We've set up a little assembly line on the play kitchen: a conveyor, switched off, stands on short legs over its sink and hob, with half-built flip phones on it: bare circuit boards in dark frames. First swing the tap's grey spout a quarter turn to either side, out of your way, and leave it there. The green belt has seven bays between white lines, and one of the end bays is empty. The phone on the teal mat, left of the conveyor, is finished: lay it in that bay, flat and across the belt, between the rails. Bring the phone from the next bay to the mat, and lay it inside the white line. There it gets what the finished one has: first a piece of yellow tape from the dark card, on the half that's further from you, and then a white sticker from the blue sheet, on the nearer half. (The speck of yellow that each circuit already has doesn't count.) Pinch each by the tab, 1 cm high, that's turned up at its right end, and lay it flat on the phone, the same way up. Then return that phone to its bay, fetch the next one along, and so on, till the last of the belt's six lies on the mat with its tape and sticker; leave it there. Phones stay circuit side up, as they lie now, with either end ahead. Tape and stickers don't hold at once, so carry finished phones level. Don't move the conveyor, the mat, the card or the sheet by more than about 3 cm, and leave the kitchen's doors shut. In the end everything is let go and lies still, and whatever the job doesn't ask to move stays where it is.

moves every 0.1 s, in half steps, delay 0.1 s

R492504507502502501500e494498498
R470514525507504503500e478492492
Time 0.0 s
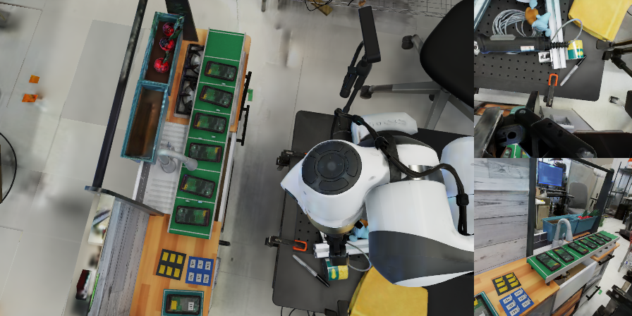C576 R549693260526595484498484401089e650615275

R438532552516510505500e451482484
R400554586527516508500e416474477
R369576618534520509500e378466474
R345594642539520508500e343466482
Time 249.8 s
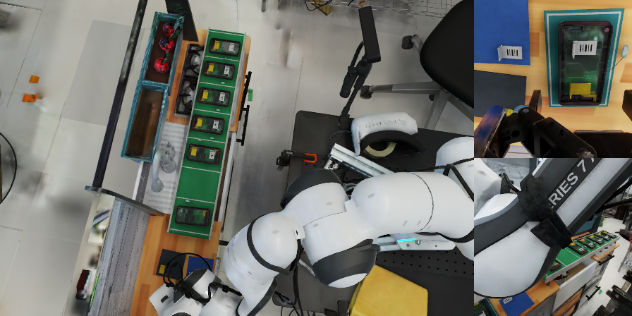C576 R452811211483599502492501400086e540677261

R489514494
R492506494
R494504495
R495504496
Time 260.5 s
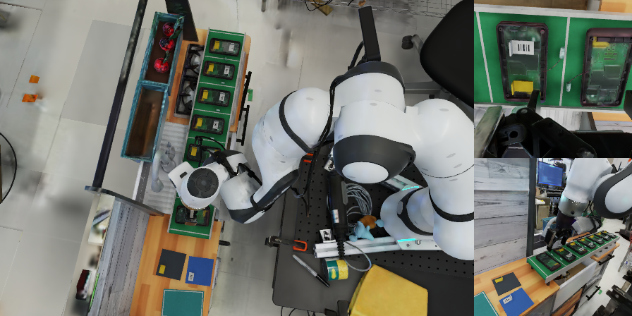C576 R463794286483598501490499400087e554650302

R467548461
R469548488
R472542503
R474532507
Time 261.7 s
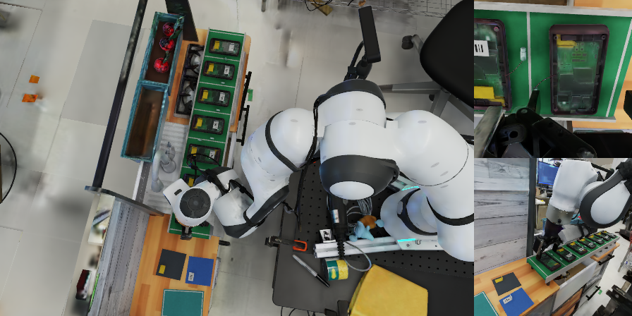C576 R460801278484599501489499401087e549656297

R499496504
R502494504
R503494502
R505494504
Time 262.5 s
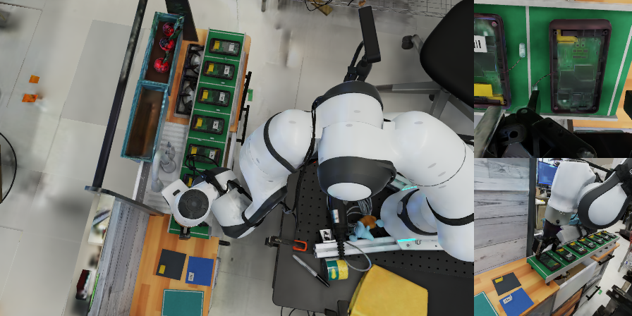C576 R459801278483599502489500401087e548657297

R504494501
R504496501
R504496501
R506498499
R506498499
R506500499
R506500499
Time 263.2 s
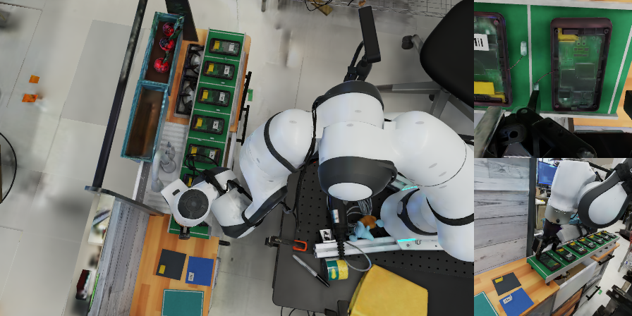C576 R459800278483599502489500401087e549657297

R504500501
hold
hold
hold
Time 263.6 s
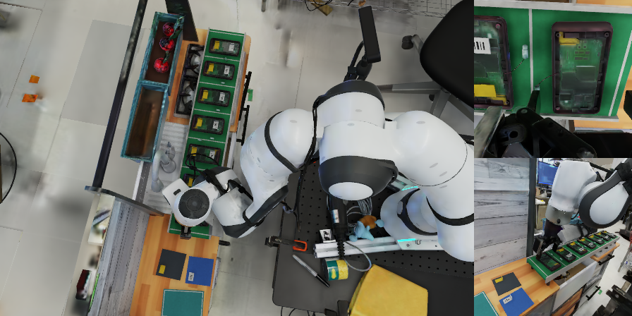C576 R459801279484599502489500401087e549657297

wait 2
R501502496
R502506497
R510516498
R514524498
R516530500
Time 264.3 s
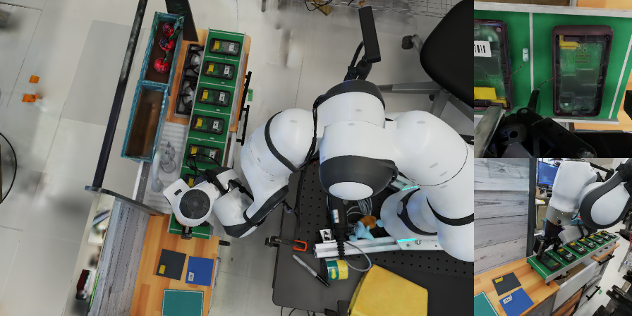C576 R461801278484599502489500401087e549657297

R516534500
R508532499
R504530498
R497524495
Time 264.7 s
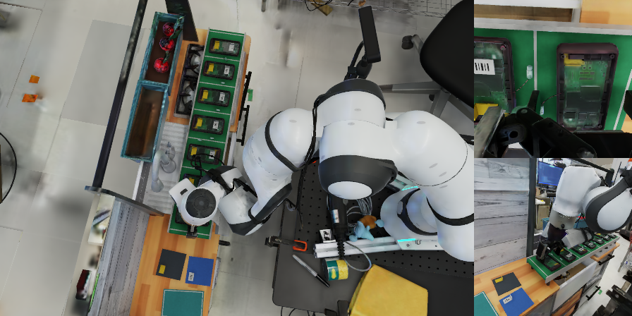C576 R464804279485599502489500401087e549657297

R492520494
R489518491499498504493
R488518493499498504493
R489516494500498503488
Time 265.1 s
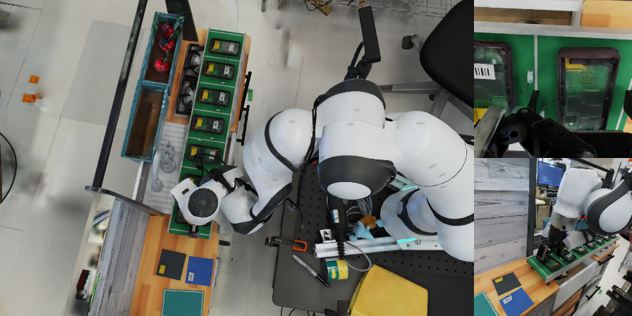C576 R465805279484599502489500401083e549657297

R490512497500500503494
R488506498500500503488
R489502501502500501493
R492500504500500500487
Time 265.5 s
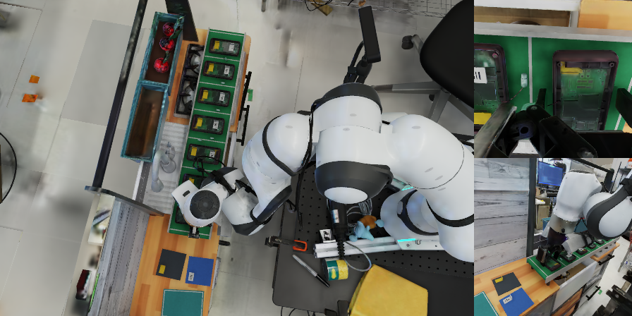C576 R464806278483599501489500401070e548658296

R495498503500500500493
R499498502500500500487
R503498502501500498493
R504498501501500498460
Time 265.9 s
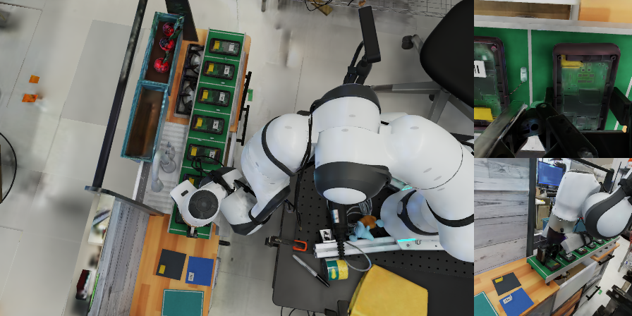C576 R463806278482598501489500401059e547659296

R504498501501500498460
R504494501501500498460
R504488501501500498460
R504474501
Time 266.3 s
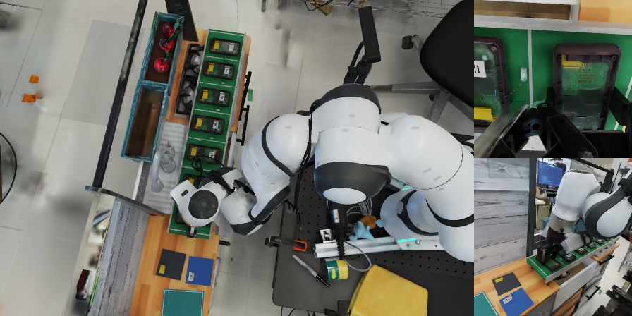C576 R463806278482598502489500401059e548659296

R504460501
R503442490
R503426480
R504424450
R510428426498500496490
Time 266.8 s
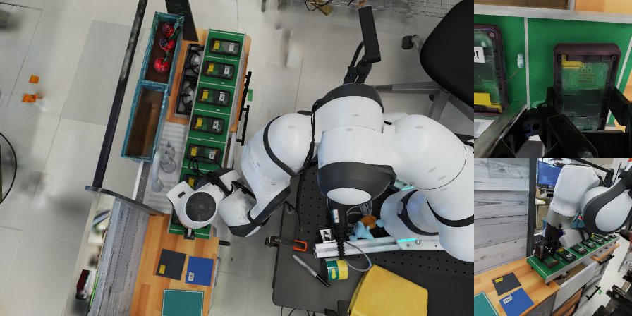C576 R460801277481598502490500400059e548656295

R512446389
R510462362498500496490
R507480344
R500494336501500496490
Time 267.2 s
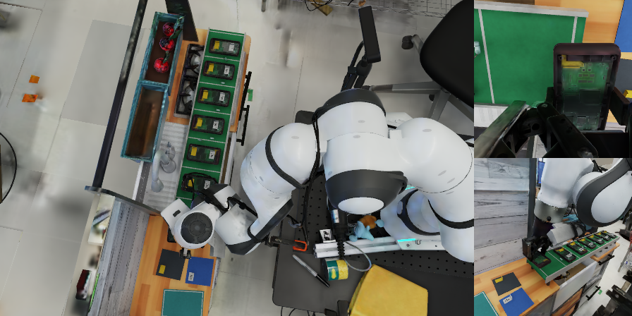C576 R459795261481598501492499400059e549653290

R491508344
R482522353
R478540364498502496490
R474554372
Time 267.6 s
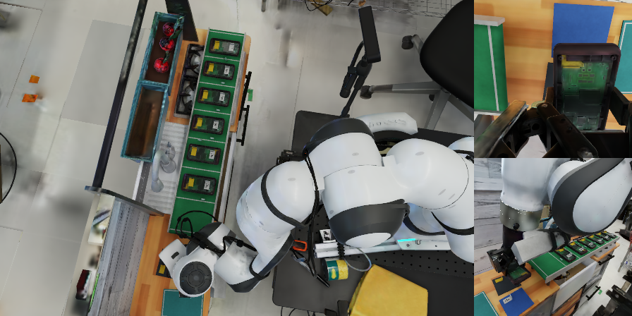C576 R459795236482598502494501400059e546656277

R474562385497502498490
R477564392
R479564411
R479562427500502497490
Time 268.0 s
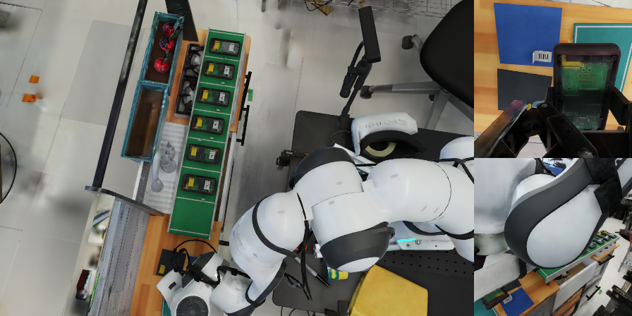C576 R458804218482598501495500400059e543666268

R482558452
R483554471
R487548484
R491544493
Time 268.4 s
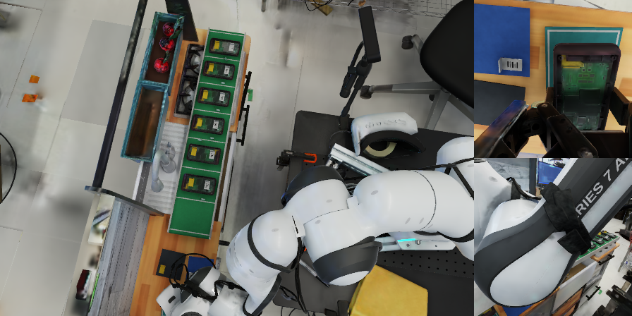C576 R456813211482598501495500400059e541675262

R492534494
R492528494
R493520492
R492516491
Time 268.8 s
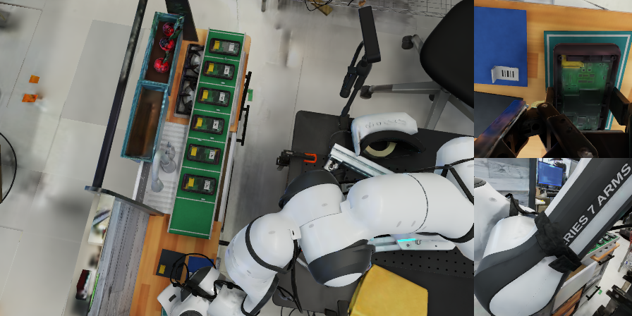C576 R456819211483599502494501400059e540681261

R495510491
R495506491
R495504491
R495500491
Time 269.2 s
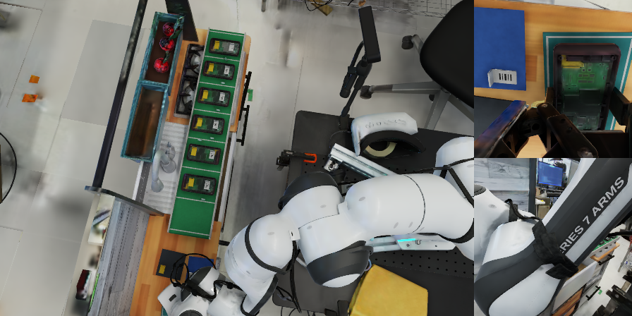C576 R456820211483599502494501400059e540683261

R496500492
R496500492
R496500492
R496500492
R498500493
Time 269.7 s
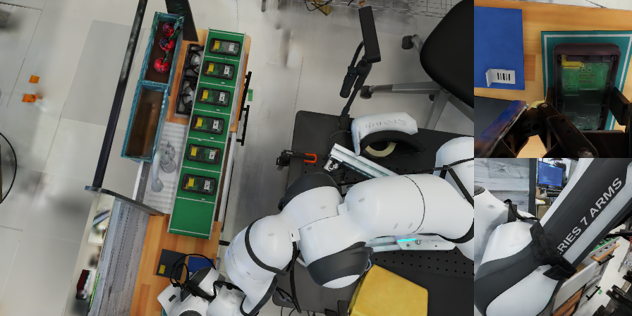C576 R455821211483599502493500400059e540683261

hold
hold
hold
hold
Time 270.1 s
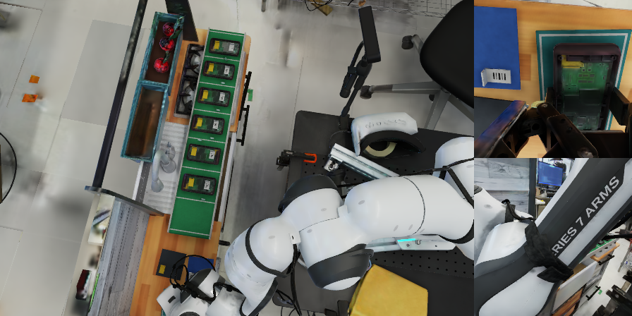C576 R455821210483599501493500400059e540683260

hold
hold
hold
R500498500499500502529
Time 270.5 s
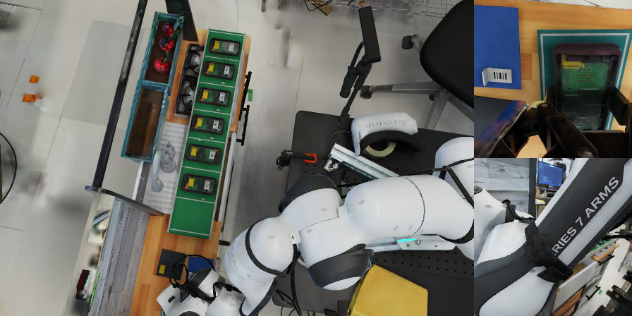C576 R455821210483599501494500400059e540683260

R500498500499500502529
R502498501500500500529
R502500501500500500520
R503494502500500500508
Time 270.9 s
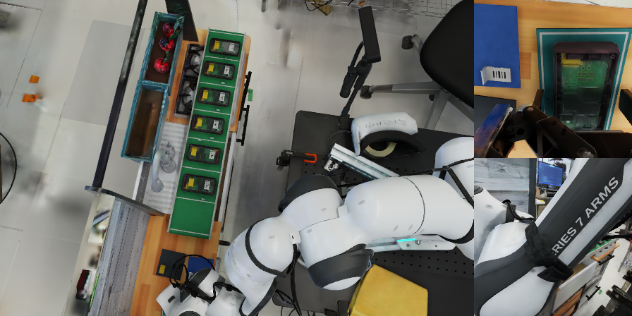C576 R455820210483599501494500400083e540683260

R503488502
R503472502
R503456502
R497444516501502498491
R494436526500504497491
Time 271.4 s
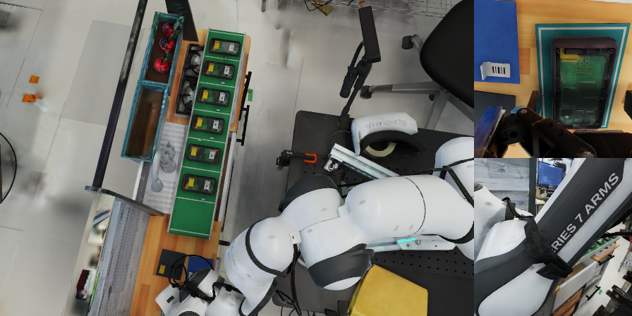C576 R453819209482598501494499400087e540682260

R482446560501510496469
R473460588502516494477
R461478612501518493460
R450492624501520493468
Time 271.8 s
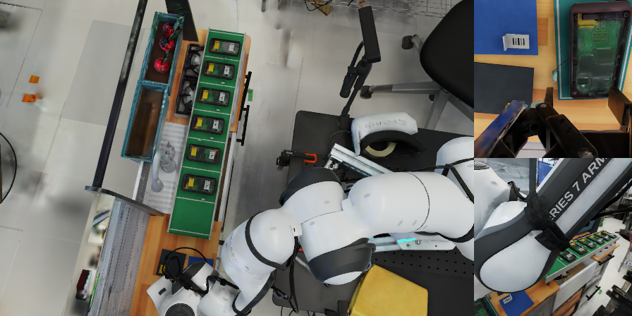C576 R447812217480598501488499401058e540679264

R448502612499518494461
R447514596499516494476
R459524564499510494488
R468532541498506496500
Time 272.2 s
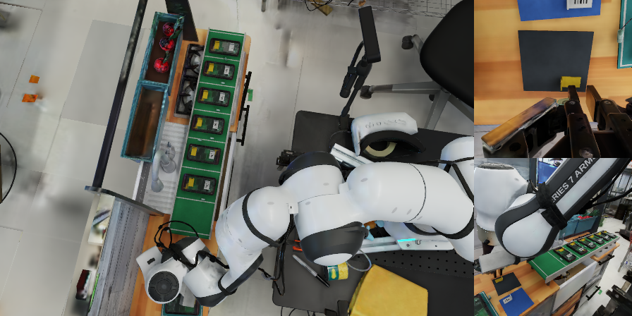C576 R439812236482598504480500402016e539681271

R479530519
R485524509
R492514504
R496504499
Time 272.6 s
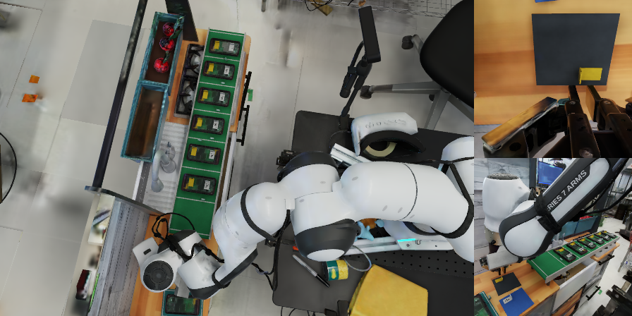C576 R435816241481598504478500402015e538687273

hold
hold
hold
hold
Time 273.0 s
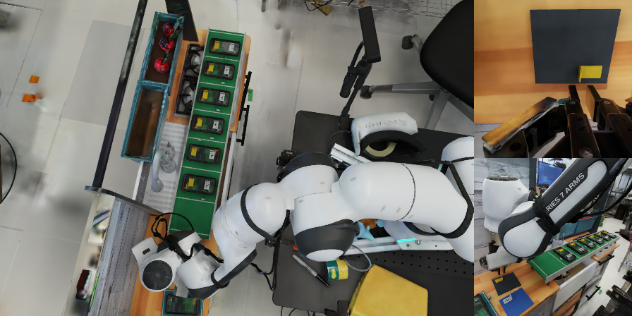C576 R435816241481598504478500402015e538688273

hold
hold
hold
hold
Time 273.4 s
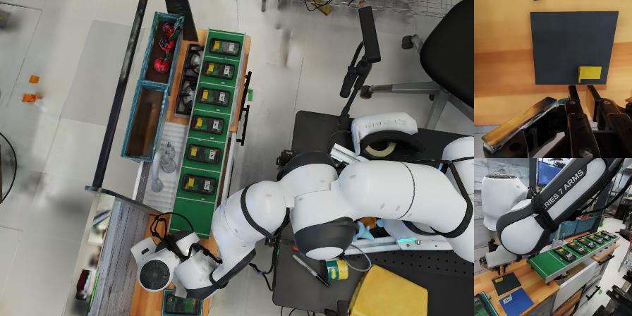C576 R435816241483599503478499403015e538688273

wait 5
R503504500
R506508499
R511518496503502500500
R517528495
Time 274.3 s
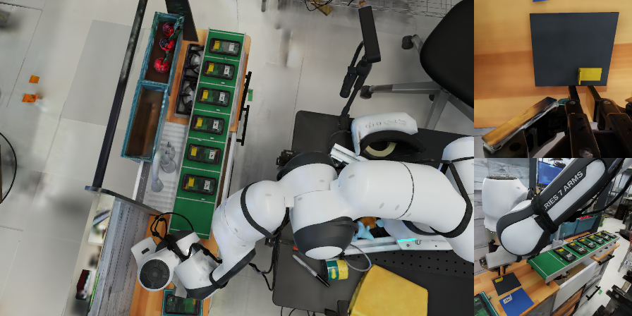C576 R435817241484599503478499403015e538689273

R517528495502504501500
R514524496
R505514497502506504500
R500506497502504504500
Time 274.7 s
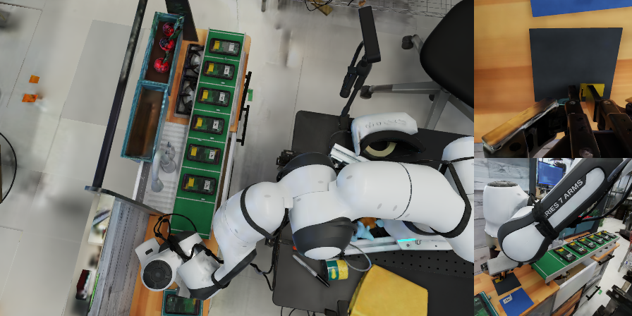C576 R438821240486599503478499403015e538690273

R497500498503504505500
R496500499503504505500
R496498499503504505500
R494498501503504505500
R494498501503504505492
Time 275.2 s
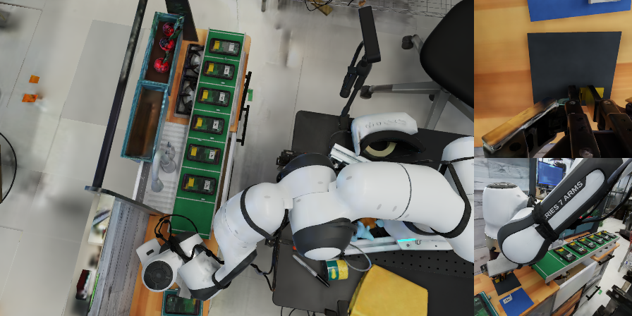C576 R439821240486599503477499403015e538691273

R496496502502502504492
R498496503502500504486
R499494504502500501493
R501494506502500501493
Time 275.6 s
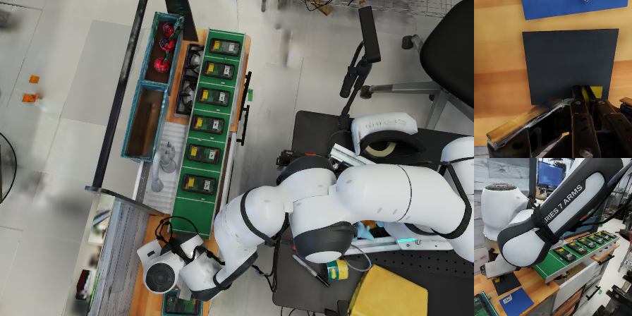C576 R438821239484599504475499403004e538691272

R502494504
R505490504
R507484503
R516470500
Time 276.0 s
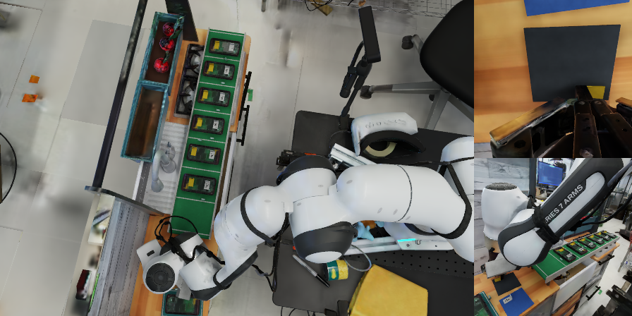C576 R437821240483598504475500403001e538690272

R524458499
R536450478500494497499
R545448459500490497499
R555458421500482497499
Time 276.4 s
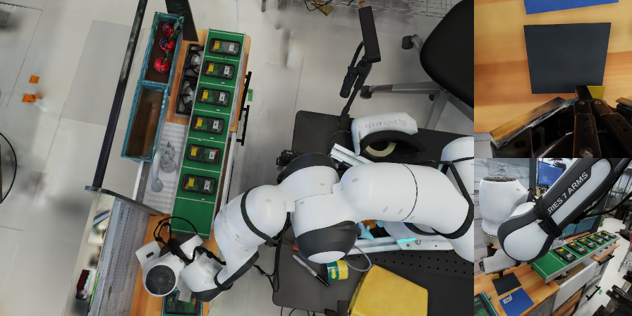C576 R438816238482598504476500403001e538685271

R562470391498478496499
R562484378498478496499
R557494381498478496499
R543508411500482497499
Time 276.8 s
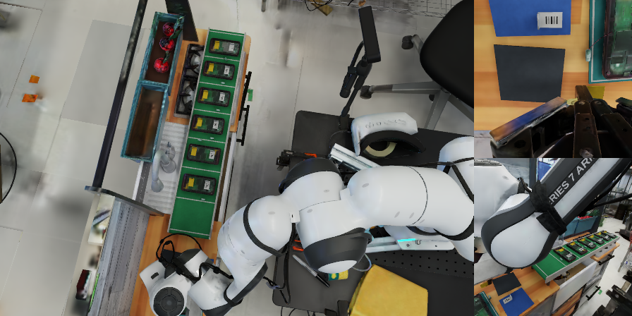C576 R444811223482598503486500401001e539679267

R532516441500488497499
R520524472500494497499
R512532492
R507532501
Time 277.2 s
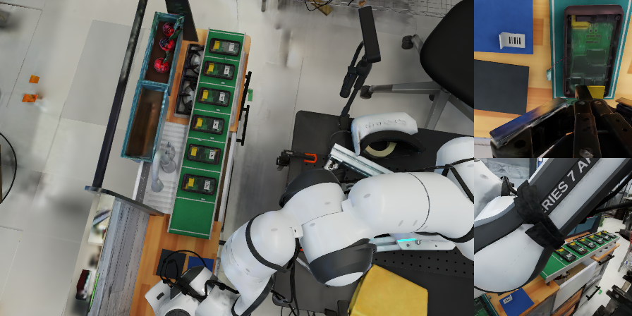C576 R449812213482598502493501400001e540679262

R503530500
R498522499
R495516496
R494514495
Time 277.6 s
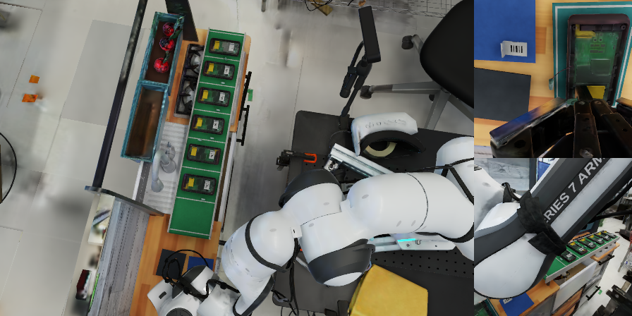C576 R450814214483599503493501400001e540681262

R494514495
R494514495
R494512495
R494510495
R497506495
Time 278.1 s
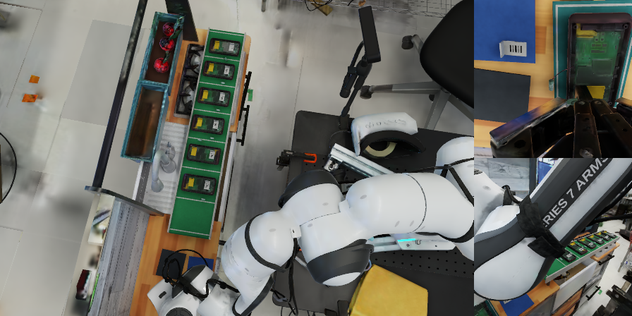C576 R450816214483598502493501400001e540682262

R498500496
R501498496
R502496497
R503496500
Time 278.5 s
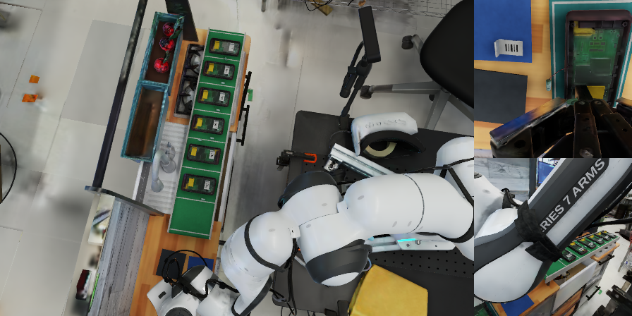C576 R449816213483598502492500400001e540683262

R503498502
R502498504
R502498504
R503500502
